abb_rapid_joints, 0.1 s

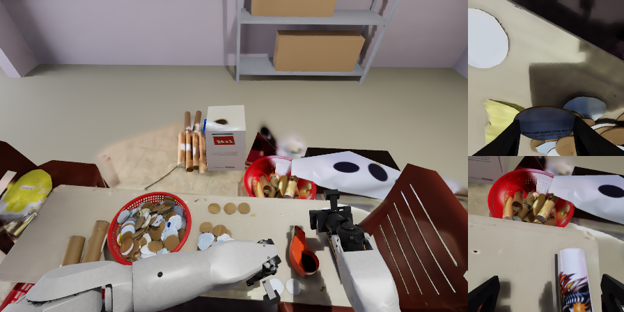R joints 7 -8 1 98 1 -41 1, 587 -271 140, 77 -5 -63, 4 -99 13, 89. L joints 40 27 -87 -93 -53 6 77, 406 -11 58, 10 8 -99, -39 92 3, 46. Torso joints -485. Base. Camera 158 60 880, 69 0 -73, 0 -100 1
T_ROB_R: MoveAbsJ [6.8,-7.8,0.6,98.2,0.8,-40.7,1.1], vmax, fine, tool0;
T_ROB_R: g_MoveTo 89.3;
T_ROB_L: MoveAbsJ [39.7,27.1,-86.6,-93.4,-53.4,6.4,76.8], vmax, fine, tool0;
T_ROB_L: g_MoveTo 45.5;
Set_torso [-485.0];
Set_base [0.0,0.0,0.0];

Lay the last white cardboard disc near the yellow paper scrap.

T_ROB_L: MoveAbsJ [36.7,26.2,-85.4,-94.4,-55.3,13.6,77.5], vmax, fine, tool0;
T_ROB_L: g_MoveTo 39.6;
